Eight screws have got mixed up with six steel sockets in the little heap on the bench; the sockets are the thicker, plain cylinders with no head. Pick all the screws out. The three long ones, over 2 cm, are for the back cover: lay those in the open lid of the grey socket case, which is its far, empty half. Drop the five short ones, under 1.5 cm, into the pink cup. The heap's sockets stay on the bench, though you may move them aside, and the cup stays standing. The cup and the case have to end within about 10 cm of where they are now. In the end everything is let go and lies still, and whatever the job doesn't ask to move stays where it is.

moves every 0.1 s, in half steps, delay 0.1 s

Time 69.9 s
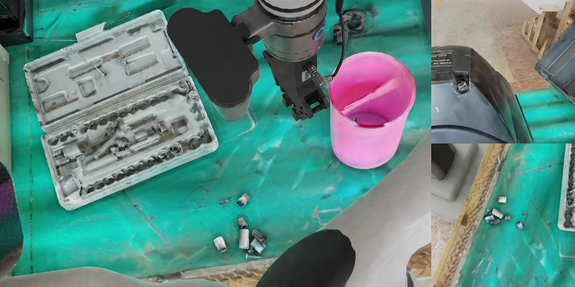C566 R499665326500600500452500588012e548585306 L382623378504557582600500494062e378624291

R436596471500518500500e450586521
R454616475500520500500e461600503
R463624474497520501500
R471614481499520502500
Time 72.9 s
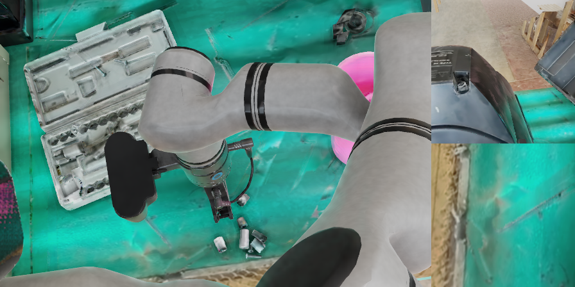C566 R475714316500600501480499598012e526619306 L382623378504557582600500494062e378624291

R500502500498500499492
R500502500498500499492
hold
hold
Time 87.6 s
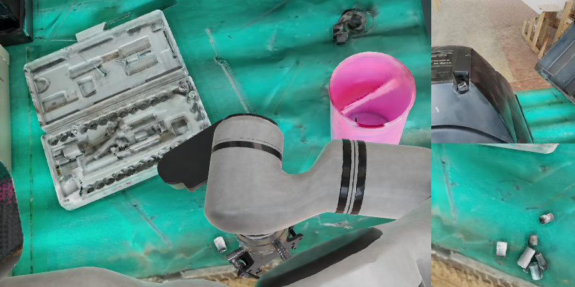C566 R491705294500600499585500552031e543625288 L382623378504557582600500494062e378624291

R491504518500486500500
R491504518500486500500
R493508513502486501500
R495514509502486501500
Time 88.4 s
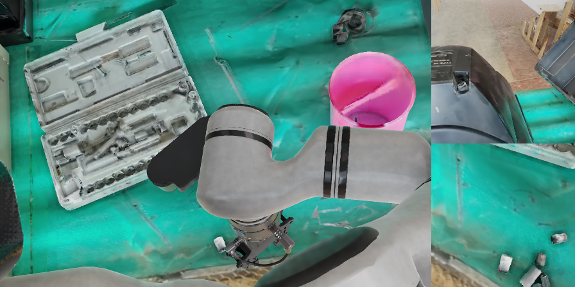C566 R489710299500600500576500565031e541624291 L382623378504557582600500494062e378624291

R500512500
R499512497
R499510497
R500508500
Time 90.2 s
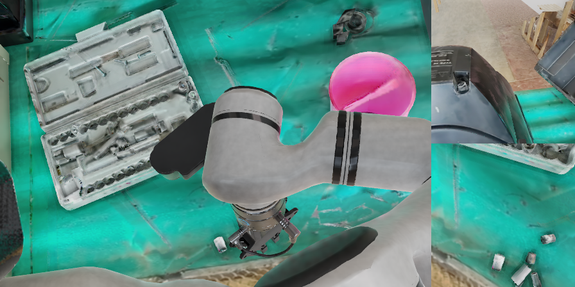C566 R491705301499600500576501565013e543621292 L382623378504557582600500494062e378624291

R532518530
R518528515
R507528505
R501524503
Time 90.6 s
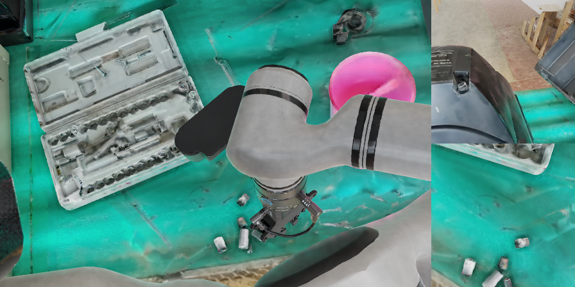C566 R497709307500600500576500565013e546619291 L382623378504557582600500494062e378624291

R496518499
R498514499
R498510499500500500514
R498506499500500500505
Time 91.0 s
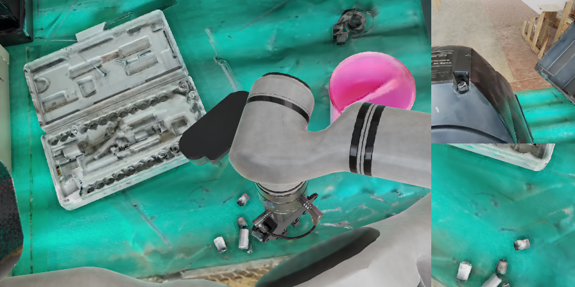C566 R497712307500600500576500565014e546620290 L382623378504557582600500494062e378624291

hold
hold
hold
hold
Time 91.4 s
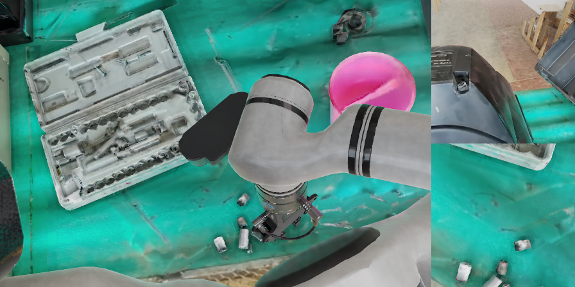C566 R497713307500600500576500565018e546620290 L382623378504557582600500494062e378624291

R497474497500506500500
R496446494500512500500
R480444467500528500500
R466452439501542498500
R455474431500538500500
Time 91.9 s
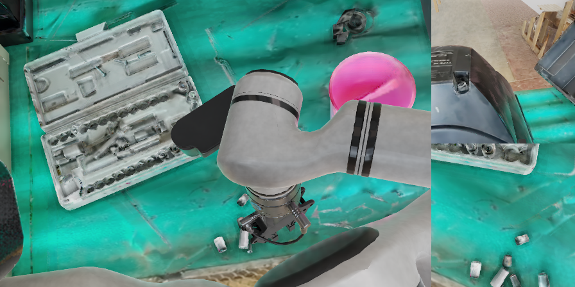C566 R493704302500600500587500550018e544621291 L382623378504557582600500494062e378624291

R456492438500532500500
R472516460497526501500
R486534485499520502500
R499522497500512500500e499518474
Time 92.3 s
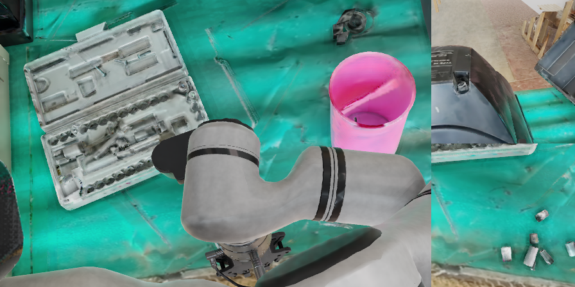C566 R487704292500600500596500529018e538629288 L382623378504557582600500494062e378624291

R497504497e498510487
hold
hold
hold
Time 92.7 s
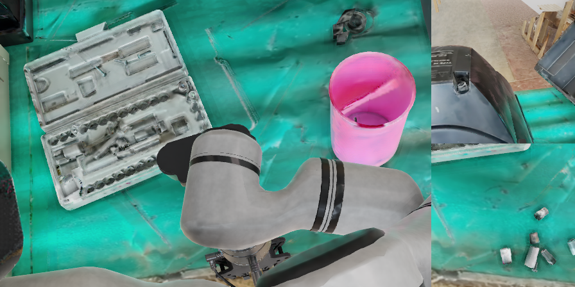C566 R486706291500600499597500526018e537631285 L382623378504557582600500494062e378624291

R499502508500502500500
R497504516500506500500
R491504518
R490504516500504500500
R490504516500506500500
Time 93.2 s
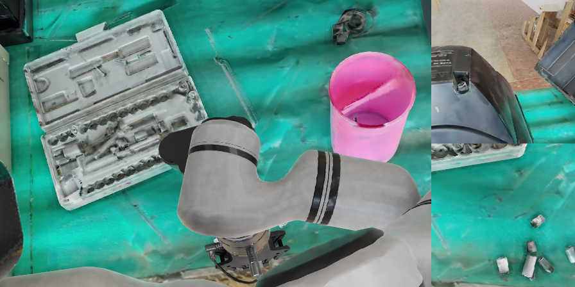C566 R486707294501600500597500522018e537631286 L382623378504557582600500494062e378624291

R490504516499506502500
R492508512499506502500
R493514508502506501500
R494516506
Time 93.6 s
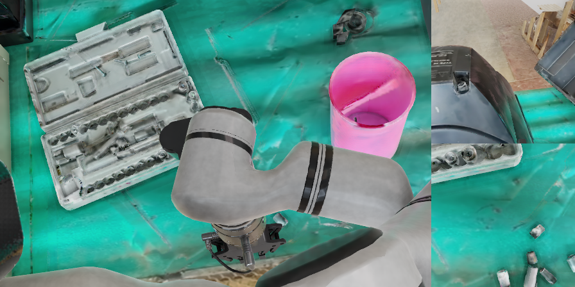C566 R485708297500600500598500518018e535631286 L382623378504557582600500494062e378624291

R497518501
R498510499
R499510497
R496512499
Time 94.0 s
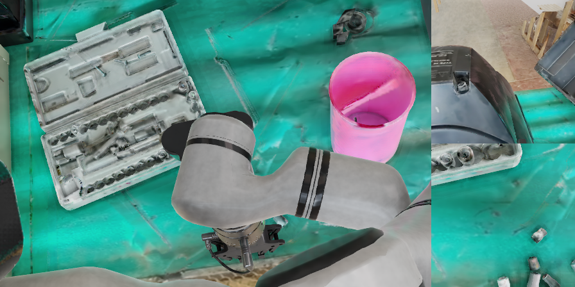C566 R485711298500600500599500517018e535632285 L382623378504557582600500494062e378624291

R498512499
R498510499
R498510499
R498508499
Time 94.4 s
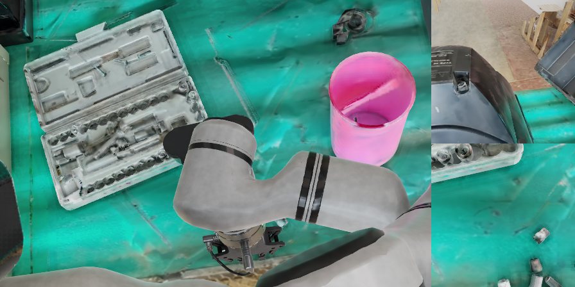C566 R485713298500600500599500517018e535632285 L382623378504557582600500494062e378624291

R498504499
R498502499499498502487
R499504497497500501487
R501502498498500499494
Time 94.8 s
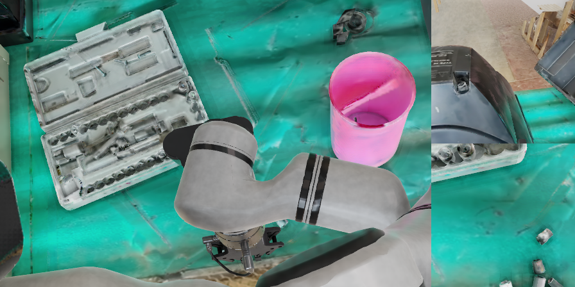C566 R484714298500600500599500517009e535632284 L382623378504557582600500494062e378624291

hold
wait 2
R503500499
R507498498
R503466499
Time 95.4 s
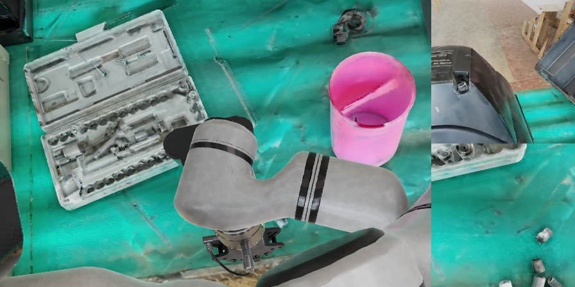C566 R485714298500600499599500517006e535632285 L382623378504557582600500494062e378624291

R497436501
R500406511
R512390513
R530390530
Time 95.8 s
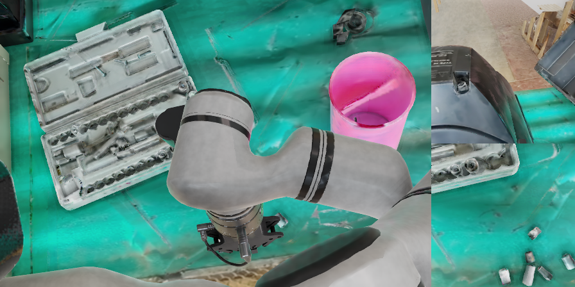C566 R485699298500600499599501516006e535629289 L382623378504557582600500494062e378624291

R544398543
R557406554
R563414561e559406536
R571426568e571396521
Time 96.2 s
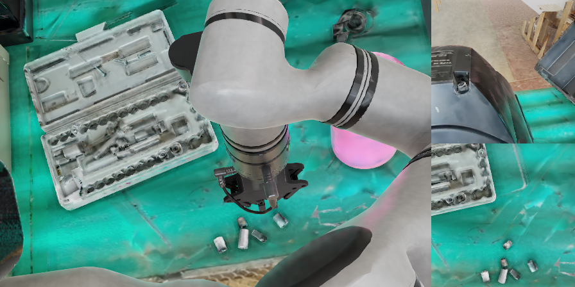C566 R494678307499600498598501518006e539618297 L382623378504557582600500494062e378624291

R578432579
R584458581
R585480583
R579500575e534458482
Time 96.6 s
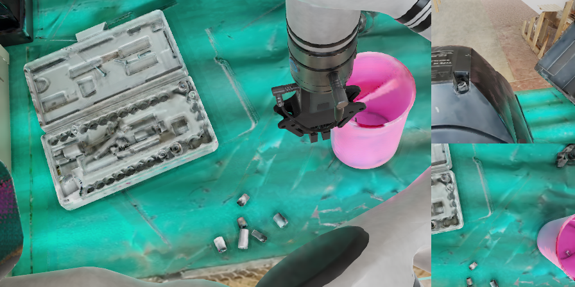C566 R510668323500600499598500519006e551603298 L382623378504557582600500494062e378624291

R571510570e523468489
R555512554
R539510539
R519504519
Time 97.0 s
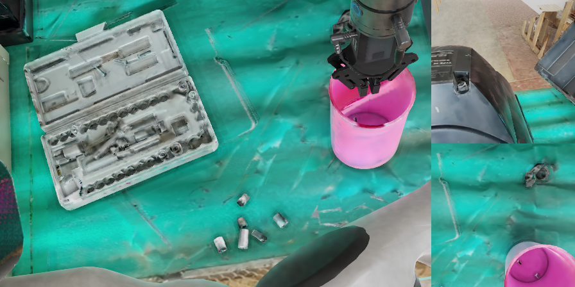C566 R523670335500600499598500518006e554598297 L382623378504557582600500494062e378624291

R506498508
hold
hold
hold
R497498501502500501523
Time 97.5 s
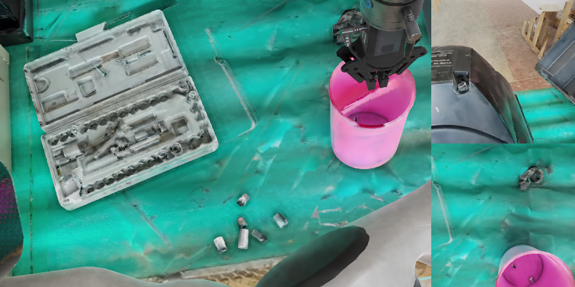C566 R524670337500600499599500517006e555597297 L382623378504557582600500494062e378624291

R497498501502500501523
R501474498500500500536
R501450498500500500523
R504436476500500500512
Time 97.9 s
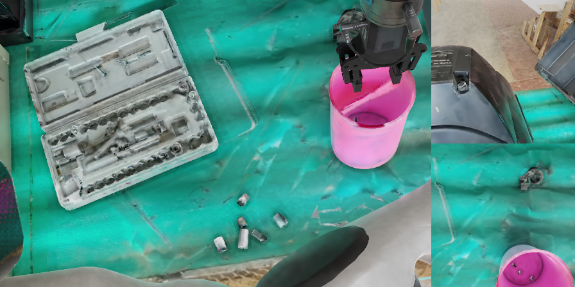C566 R524667337500600499599500517042e555596296 L382623378504557582600500494062e378624291

R509432450
R516446436
R520458433e538454452
R513480458e525466466
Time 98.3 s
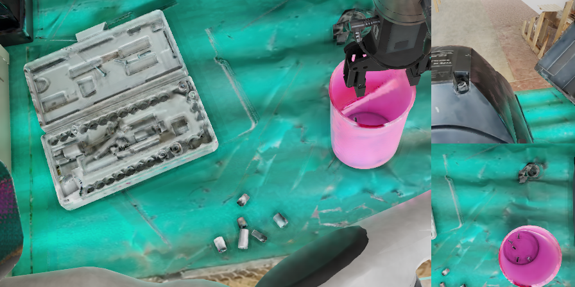C566 R525654327499600499598501518049e559589293 L382623378504557582600500494062e378624291

R508494488
hold
hold
hold
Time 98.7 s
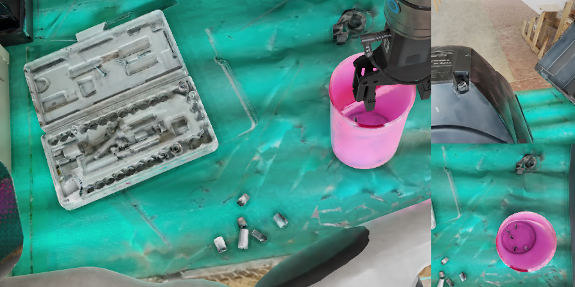C566 R527653324500600499598500517049e562586289 L382623378504557582600500494062e378624291

hold
hold
hold
hold
hold
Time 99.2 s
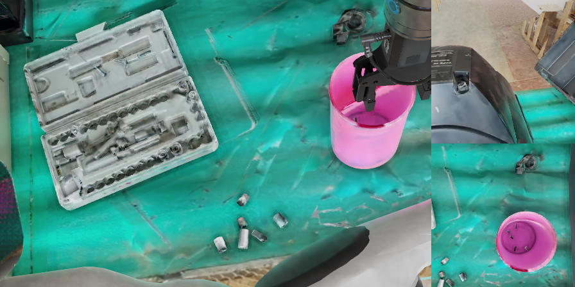C566 R527653324500600499599500517049e562586289 L382623378504557582600500494062e378624291

hold
hold
hold
hold
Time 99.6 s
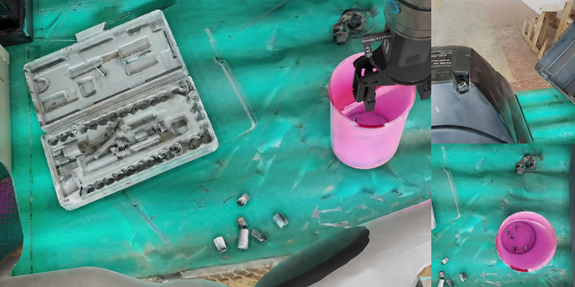C566 R527653324500600499599500517049e562586289 L382623378504557582600500494062e378624291

hold
hold
hold
hold
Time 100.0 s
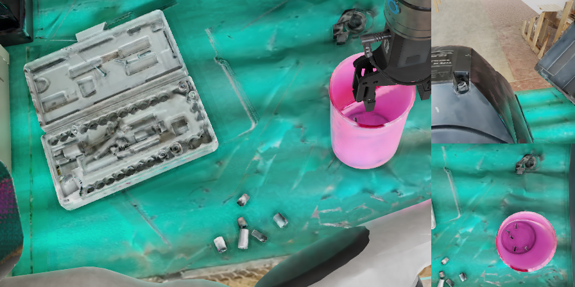C566 R527653324500600499599500517049e562586289 L382623378504557582600500494062e378624291

done
